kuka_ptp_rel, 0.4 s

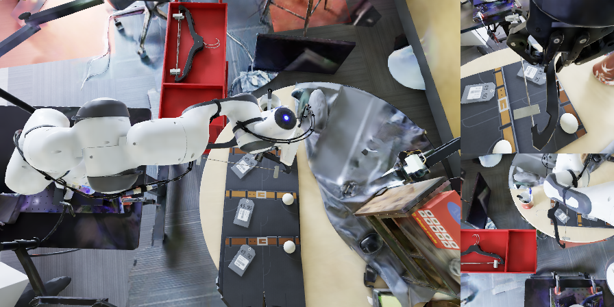R joints -14 46 25 -87 -21 121 -140, 673 74 106, -11 -2 -99, 39 92 -6, 24. Camera 559 -212 1197, 0 24 -97, 100 0 0

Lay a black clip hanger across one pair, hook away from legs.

PTP_REL {A1 1.72, A2 11.82, A3 -1.45, A4 19.37, A5 -1.26, A6 -6.04, A7 -7.29}
GRIP(0.0)
